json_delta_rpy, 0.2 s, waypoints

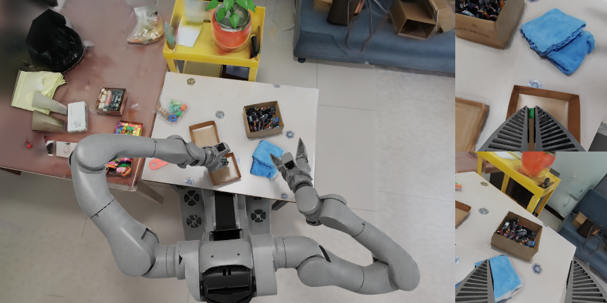R 378 -266 248, 79 0 -61, 30 -88 38, 119. L 395 -19 74, 16 -39 -91, -92 -39 0, 8. Camera 31 -15 1329, 31 -1 -95, -8 -100 -1

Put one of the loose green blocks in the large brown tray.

{"right": {"grip": 1.00}, "left": {"position": {"x": -0.8, "y": -3.0, "z": 1.1}, "rotation": {"roll": -0.3, "pitch": 0.1, "yaw": -0.2}, "grip": 0.04}}
